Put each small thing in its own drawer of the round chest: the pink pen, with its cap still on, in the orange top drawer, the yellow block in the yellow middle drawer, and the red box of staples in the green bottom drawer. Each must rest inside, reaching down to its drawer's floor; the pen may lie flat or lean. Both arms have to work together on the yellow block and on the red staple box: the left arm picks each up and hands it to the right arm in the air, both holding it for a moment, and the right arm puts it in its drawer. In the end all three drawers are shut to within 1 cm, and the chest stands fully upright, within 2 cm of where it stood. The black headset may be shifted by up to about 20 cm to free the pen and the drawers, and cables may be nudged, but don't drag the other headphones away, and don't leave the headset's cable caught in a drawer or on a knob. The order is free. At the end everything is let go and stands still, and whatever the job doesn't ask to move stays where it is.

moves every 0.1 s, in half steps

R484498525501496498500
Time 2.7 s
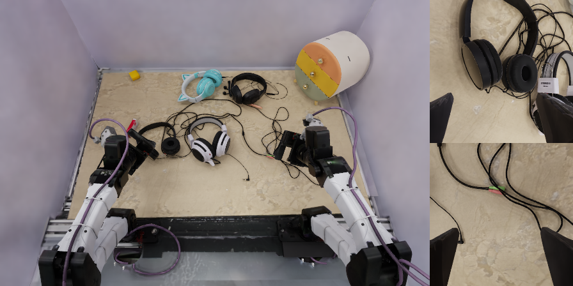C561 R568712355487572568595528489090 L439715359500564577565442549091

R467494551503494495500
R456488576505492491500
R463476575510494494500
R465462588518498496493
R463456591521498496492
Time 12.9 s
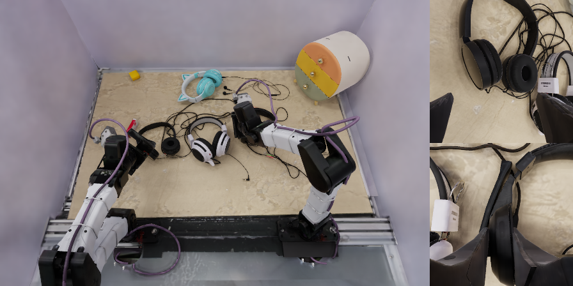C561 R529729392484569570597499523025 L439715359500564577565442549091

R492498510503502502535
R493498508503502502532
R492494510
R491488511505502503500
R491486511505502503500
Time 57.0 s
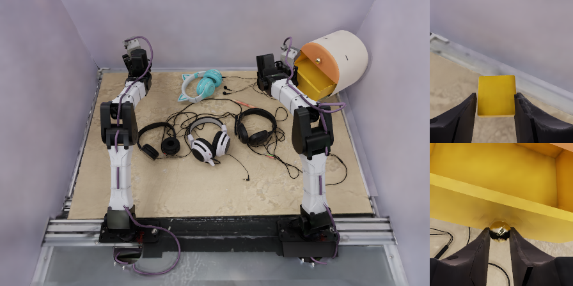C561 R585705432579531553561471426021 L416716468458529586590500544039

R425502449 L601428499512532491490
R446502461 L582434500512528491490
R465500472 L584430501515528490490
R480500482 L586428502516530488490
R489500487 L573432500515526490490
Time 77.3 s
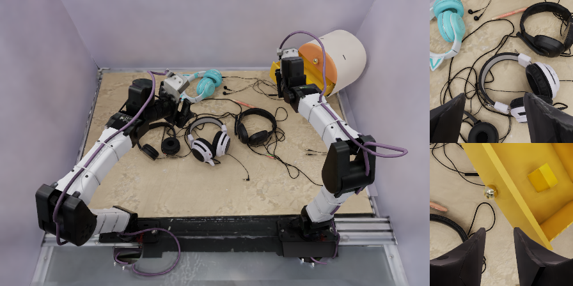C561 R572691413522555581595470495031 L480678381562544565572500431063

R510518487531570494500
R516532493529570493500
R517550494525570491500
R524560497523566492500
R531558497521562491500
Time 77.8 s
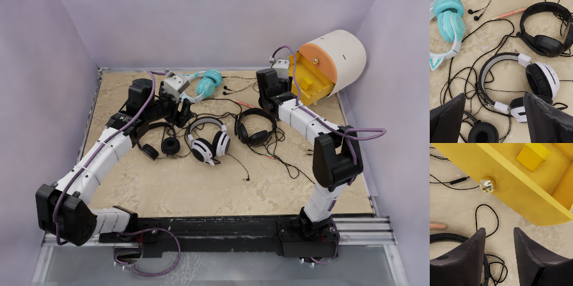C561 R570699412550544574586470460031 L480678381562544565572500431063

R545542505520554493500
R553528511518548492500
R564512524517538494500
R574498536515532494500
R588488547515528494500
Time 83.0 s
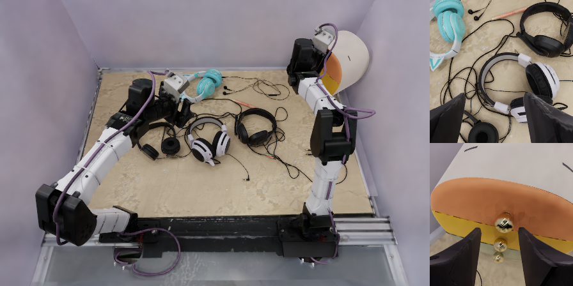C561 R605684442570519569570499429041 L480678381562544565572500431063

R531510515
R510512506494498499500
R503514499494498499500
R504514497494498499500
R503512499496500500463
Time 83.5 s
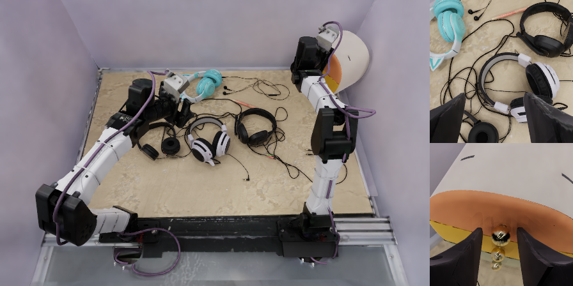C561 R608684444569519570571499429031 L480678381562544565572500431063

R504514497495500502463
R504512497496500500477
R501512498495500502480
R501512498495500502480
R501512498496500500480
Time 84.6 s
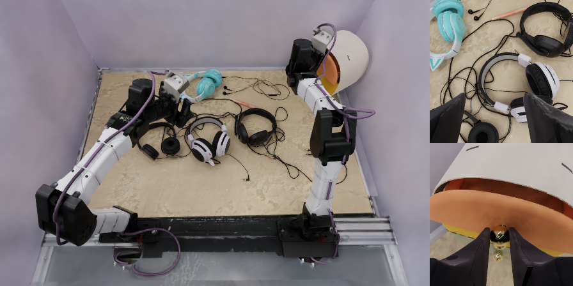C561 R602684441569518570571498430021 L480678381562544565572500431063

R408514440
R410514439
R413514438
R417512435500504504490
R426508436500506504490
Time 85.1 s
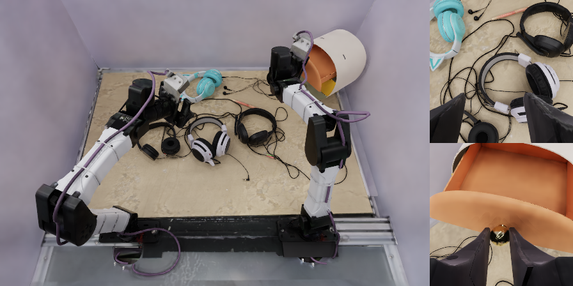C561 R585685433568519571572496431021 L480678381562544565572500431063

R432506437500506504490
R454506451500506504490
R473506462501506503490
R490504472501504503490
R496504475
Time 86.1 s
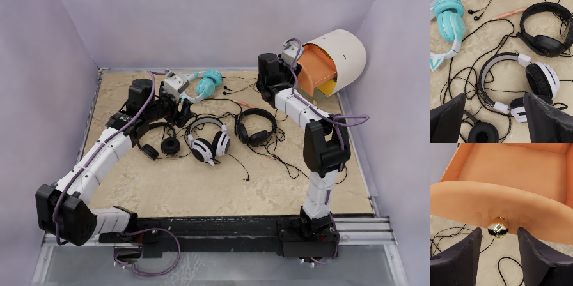C561 R578687426569521569571496430041 L480678381562544565572500431063

R503490499
R500480504
R499480506506498501500
R496480507
R473478494504496500500
R451476482504494500500
R432486478500484500500
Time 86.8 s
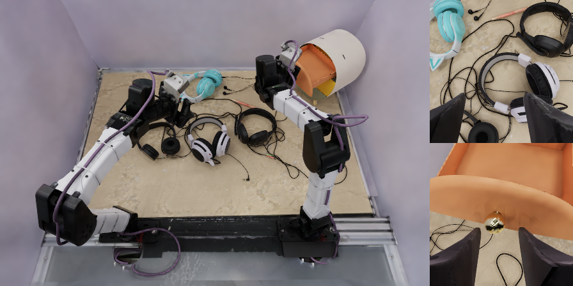C561 R574687425569521570572496430042 L480678381562544565572500431063

R426498477495476502500
R434526484488466500500
R440552492482458499500
R436568499479448500500
R427566508479442500500
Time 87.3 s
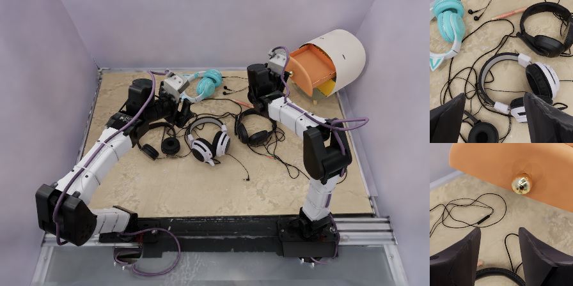C561 R564693421555526579583492445042 L480678381562544565572500431063

R419558510481438501496
R415550512485436503500
R416548511484436505500
R418548512484436505500
R422544512484434505500
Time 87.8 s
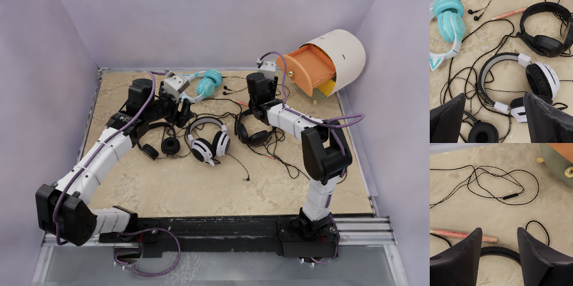C561 R553703422527538588596488475039 L480678381562544565572500431063

R429548513485434503500
R435552514483434502500
R441554515483436502500
R446558518481436501495
R448564519479434500495
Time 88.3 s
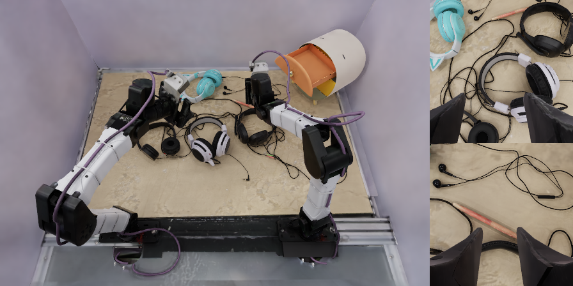C561 R544710423497547588599489509036 L480678381562544565572500431063

R450562520479432500495
R452554521481432501500
R456544521480432503500
R457544520480432503500
R462548515478432502500
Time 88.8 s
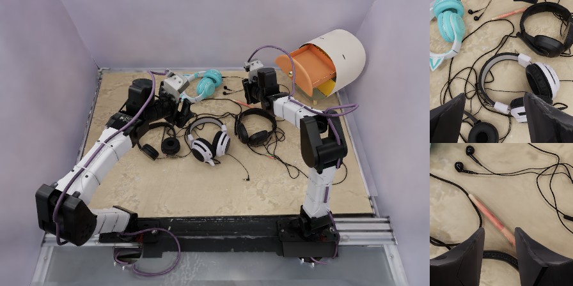C561 R539717429470556577591493541033 L480678381562544565572500431063

R465552510478432502500
R465556506476432503500
R467556502476430503500
R472546493480446503500
R476546486480448503495
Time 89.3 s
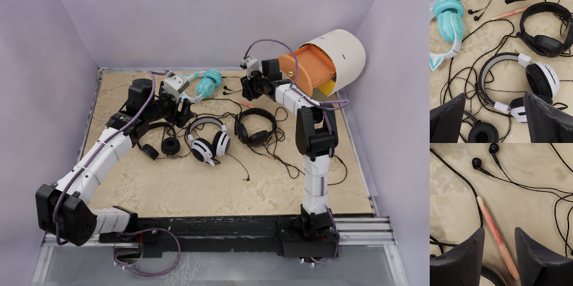C561 R536723433449563558574498567033 L480678381562544565572500431063

R477542483479452504495
R476538494481454505500
R483536489484464505500
R487540482482466504500
R486538481481466505500
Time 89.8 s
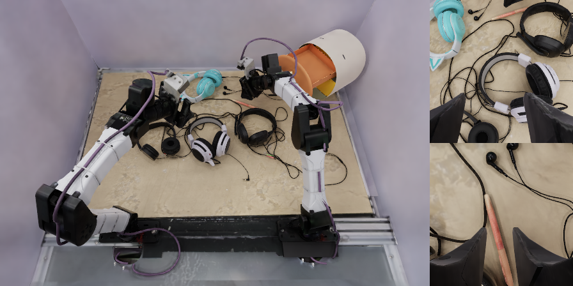C561 R534725435440567544561502579029 L480678381562544565572500431063

R483534489484464507500
R486538488482462508500
R491540479483470506500
R493534476484478507500
R492530468484484507500
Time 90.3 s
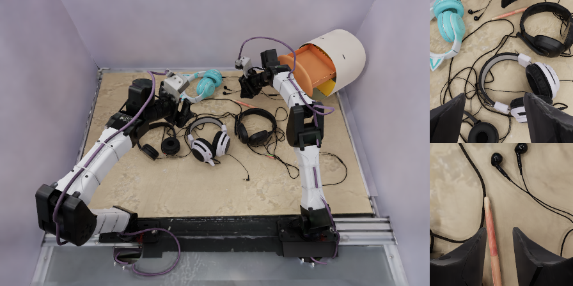C561 R533728436436569534550505586029 L480678381562544565572500431063

R490520476488488509500
R491516483492488510500
R491516488494490510500
R491514491495492509500
R495510493496494507500
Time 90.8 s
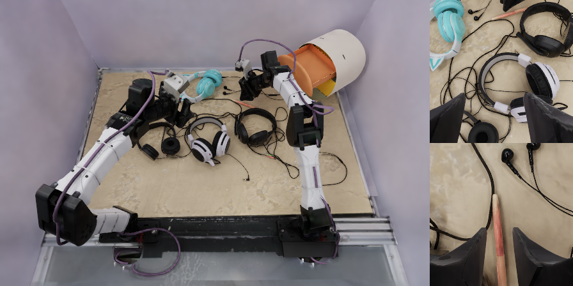C561 R532730434433568529547509588029 L480678381562544565572500431063

R496506495497496505500
R497498498
R497496501
R499496502
hold
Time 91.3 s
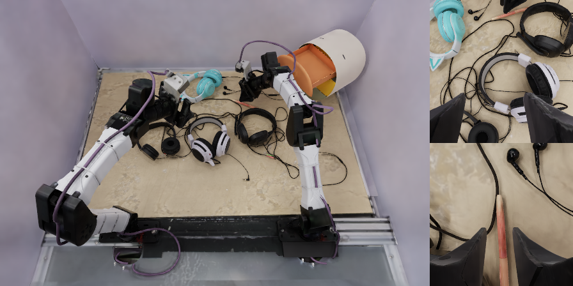C561 R532730433431567527545511589029 L480678381562544565572500431063

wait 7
R504502500500504496500
R509506496499506493500
R510508494499506493500
R514512492498508492495
R514506492499510490495
R514494496502510492500
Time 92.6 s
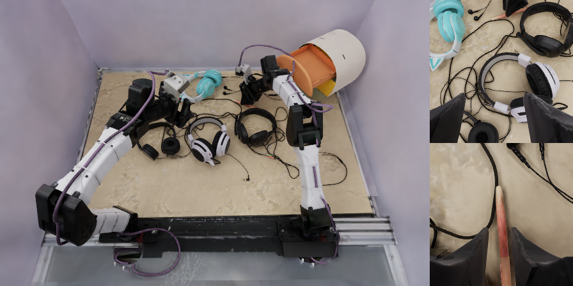C561 R533736432434571526547512587025 L480678381562544565572500431064

R513488498504510493500
R512482500505510491500
R510476503506508494500
R507478504507508495500
R503484502506506497500
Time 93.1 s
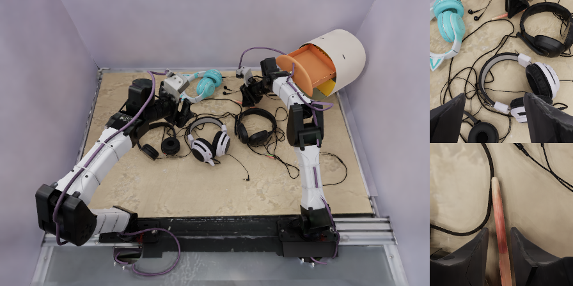C561 R535738431437573527550511586025 L480678381562544565572500431064

R502484501505506498500
R501488503504504497500
R502494501504504497500
R502498501
R503502499
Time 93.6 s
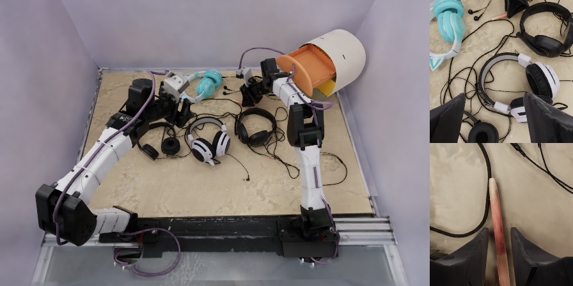C561 R535738432437572529550509586025 L480678381562544565572500431064

R502506497
R501510494
R500500500500500500500
R500500500
hold
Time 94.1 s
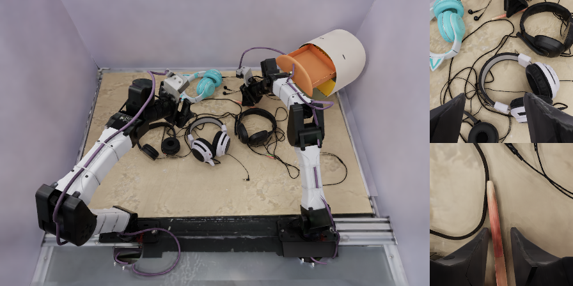C561 R535738433437571530550508586025 L480678381562544565572500431064

hold
R500506496
R501508494
R500506496
R499506497
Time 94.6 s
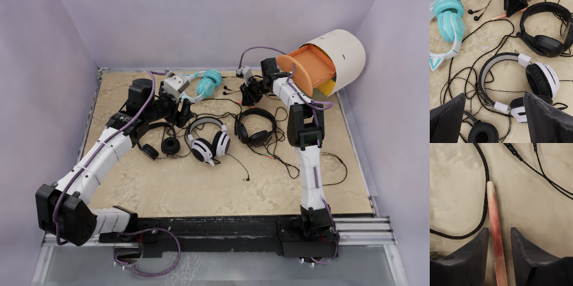C561 R535737433437571530550508586025 L480678381562544565572500431064

R499506497
R498504499
R500504500
hold
hold
hold
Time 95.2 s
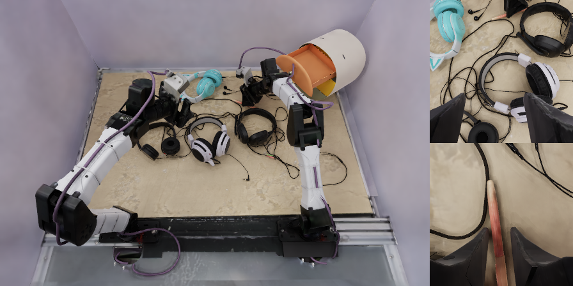C561 R535738432437572529550509586025 L480678381562544565572500431064

hold
R500502500
R500504500
R500504500502500501476
R500504500502500501476
R500504500502500501486
R498504499502500501493
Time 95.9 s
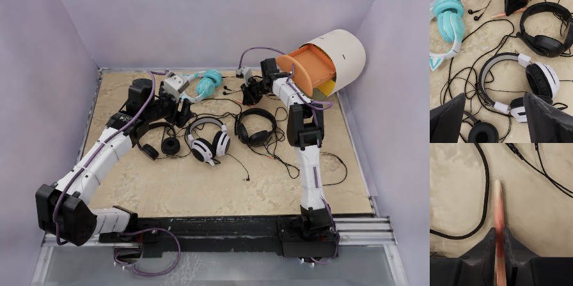C561 R535738432437572530550509586008 L480678381562544565572500431064

R498504499502500501493
R499504497500500500493
R502504497
R503504495
R503504495
R501504494
R501504494
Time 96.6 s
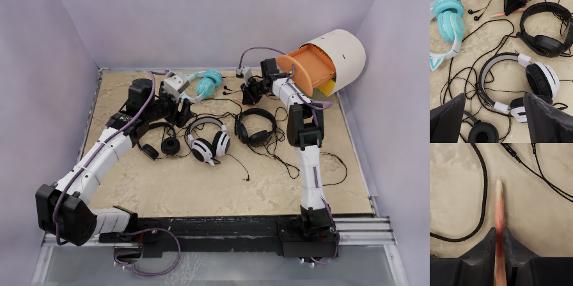C561 R535738433436571531550508586008 L480678381562544565572500431064

R501504494
R503504495
R503504495
R492478489
R480450482
R477424476498504499493
R473398471503508499493
R475368475513516501493
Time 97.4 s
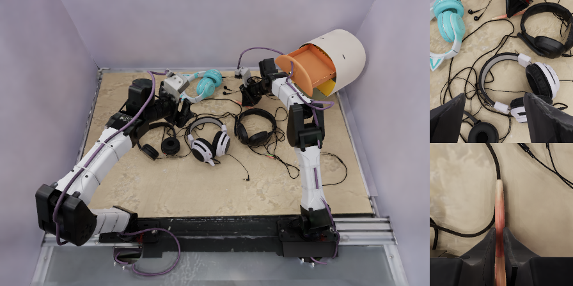C561 R533736429438573528552511585008 L480678381562544565572500431064

R481346480521526503493
R495334488532536504493
R504332497538544505493
R523338504540546506493
R536342509540546506493
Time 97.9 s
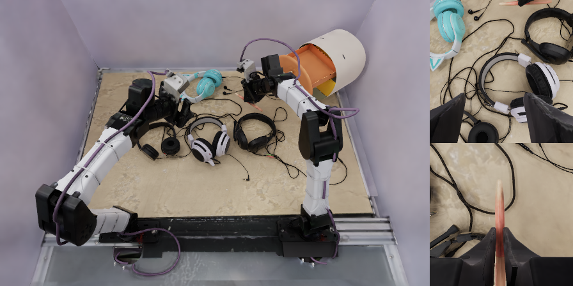C561 R535714420447571546567502574008 L480678381562544565572500431064

R557348509537540507493
R576352503534536505493
R594354500531530506493
R615358495528528504493
R620362489525526505493
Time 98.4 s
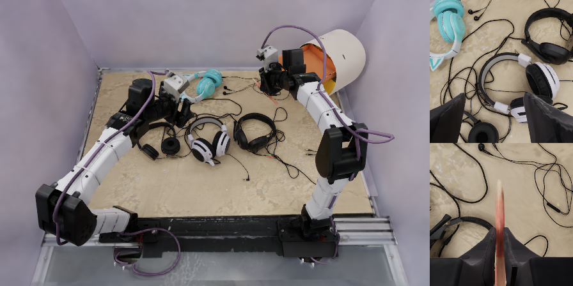C561 R550692417456562566580494559008 L480678381562544565572500431064

R617370478521522503493
R611378470518520501493
R606382465515516502493
R603384475515514502493
R603380488520510502493
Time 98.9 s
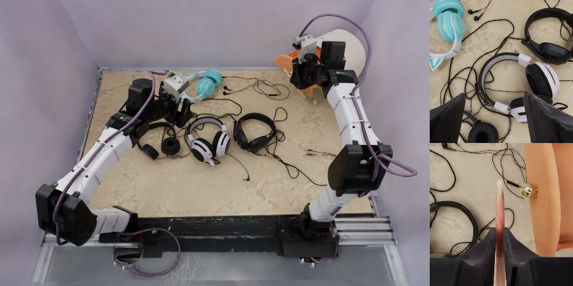C561 R574676412467558575589493544008 L480678381562544565572500431064

R592390512522508498493
R578408528522504498493
R558428535517500498493
R551458556513498498493
R552480568510500499493
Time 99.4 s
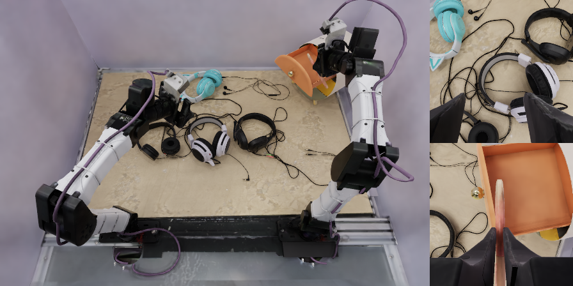C561 R589666417473552581592490538008 L480678381562544565572500431064

R551482577510500499493
R544488582513500498493
R533488585514500496493
R523490582514498496493
R512490573516498495493
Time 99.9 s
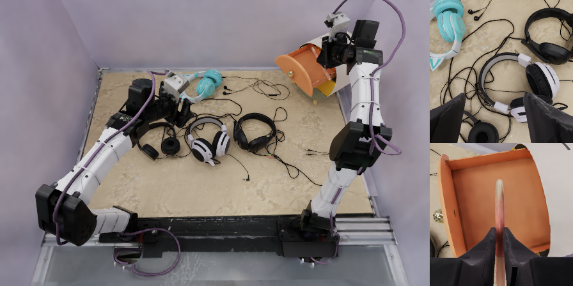C561 R597672432474553581593492536008 L480678381562544565572500431064

R504488562516498495493
R498486549516498495493
R499474547518498496493
R497468546519498495493
R495464545519498495493
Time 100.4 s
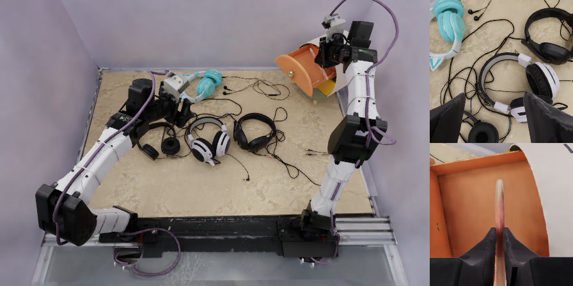C561 R598678437474554580593493536008 L480678381562544565572500431064

R493464542519498495493
R494464540519500495493
R496466539519500495493
R496466539518500496493
R498462536518500496493
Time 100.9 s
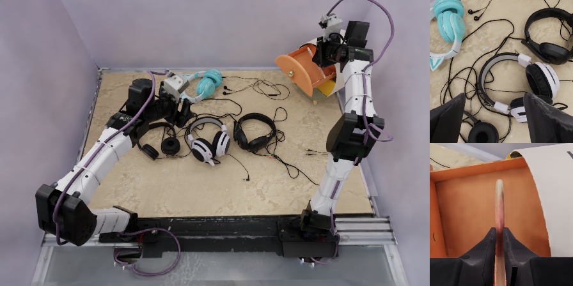C561 R597679440473554580593492537008 L480678381562544565572500431064

R499460531516500495493
R497456526516502495493
R498454524516502495493
R497458521516500495493
R498458520515500497493
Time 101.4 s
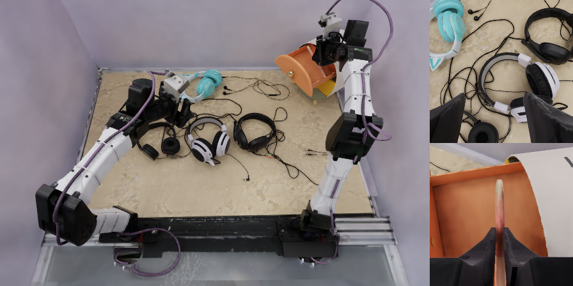C561 R597678441474552581593490536008 L480678381562544565572500431064

R499462518515500497493
R499474513511500497493
R500488509
R500496504
hold
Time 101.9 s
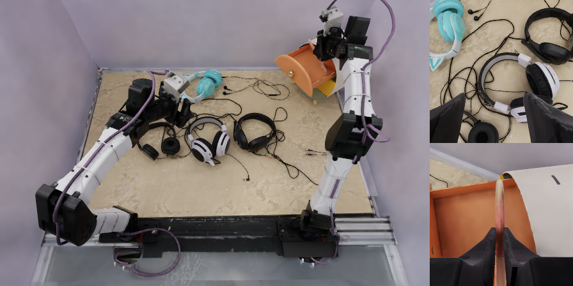C561 R597674444474548584592487536008 L480678381562544565572500431064

R501504498
R501506498
R501506498
R501506498
R501506498
R501506498
R501506498
R501506498
R501506498
R501506498
R501506498
R501506498
R501506498
R501506498
R501504498
R501504498
hold
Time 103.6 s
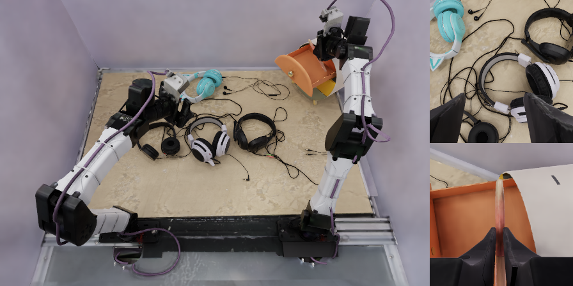C561 R597674444474548584593487536008 L480678381562544565572500431064

hold
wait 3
R489518508494500499493
R480540516489498496493
R480558519485500494493
R479564518483498493493
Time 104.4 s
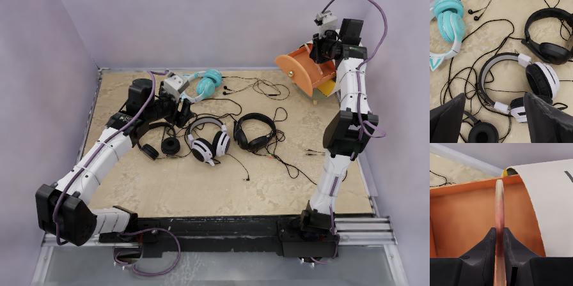C561 R595682446474553581592489537008 L480678381562544565572500431064

R486554508486500492493
R497538505491500491493
R501524503494502490493
R501522503494500490493
R497520501495500493493
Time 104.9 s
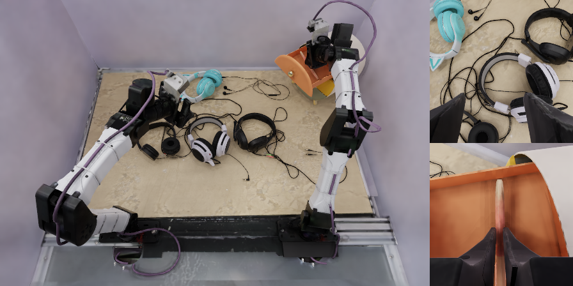C561 R594690447477559577592488537008 L480678381562544565572500431064

R497518501496500495493
R497516498495500497517
R497514498495498497517
R497514498495498497515
R497510498
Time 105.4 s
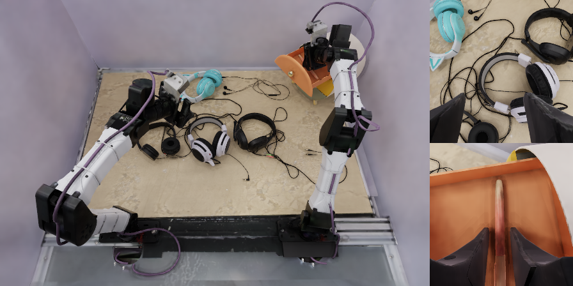C561 R594692447477561576592488537024 L480678381562544565572500431064

R496498500
R496500500
hold
R498460495507500504500
R501422489516500509500
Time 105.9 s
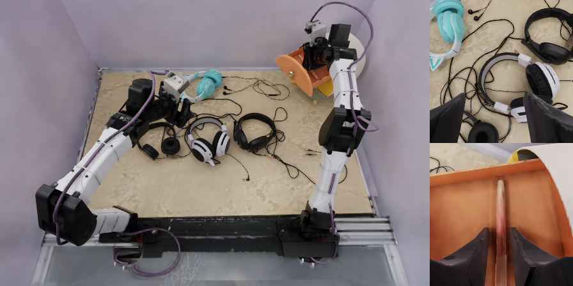C561 R594692447478561576592487537024 L480678381562544565572500431064

R503384486522500514500
R503346481530500517500
R501350482528500516500
R498348462532508513500
R488358443532514513500
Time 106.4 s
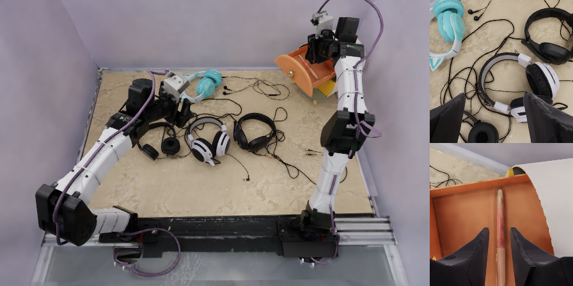C561 R593681446475555580592489537024 L480678381562544565572500431064

R477388423528522511500
R473398421530530508500
R467412427532534504500
R478430458528526504500
R486442460528530504500
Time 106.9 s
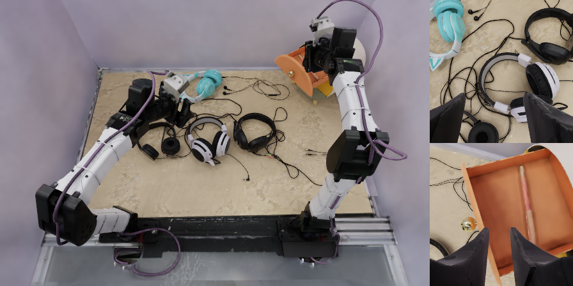C561 R585671428484549585596489525024 L480678381562544565572500431064

R491452454526534503500
R486466430521540503500
R485450448523530504500
R485446453529536505500
R490466453529544505500
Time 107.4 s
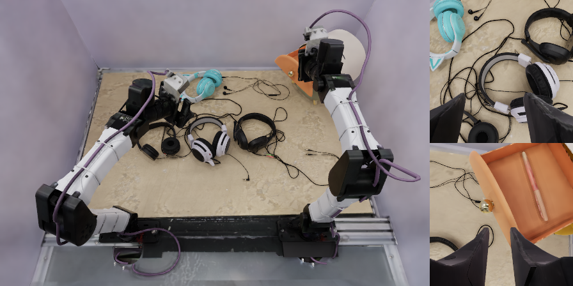C561 R580672417498546589599486509024 L480678381562544565572500431064

R494490453522544505500
R485506464525546505500
R494514478529550505500
R503516486528548507500
R511520497528548507500
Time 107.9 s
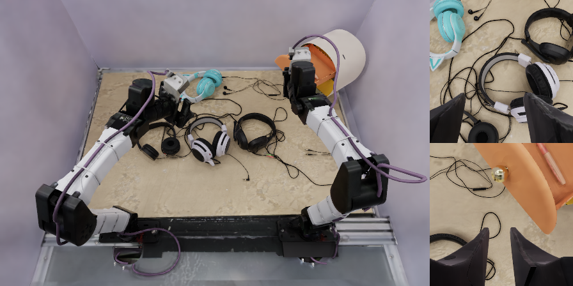C561 R573682409515544589598483492024 L480678381562544565572500431064

R522514510532550509500
R539514524530546508500
R549520532524540506500
R569508541521530507500
R580492545521524507500
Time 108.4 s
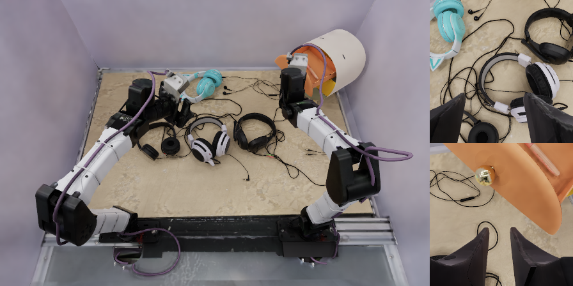C561 R578689413533537587594483471024 L480678381562544565572500431064

R592484549518520508500
R587480553518514508500
R575474558519508506500
R574470560519506506500
R576468561519506503500
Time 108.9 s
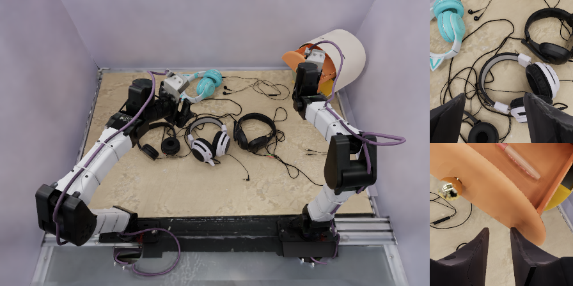C561 R593692421541536584591486462024 L480678381562544565572500431064

R578468562517504503500
R577468559518504501500
R578470557518504501500
R570468551516504500500
R565466548516502500500
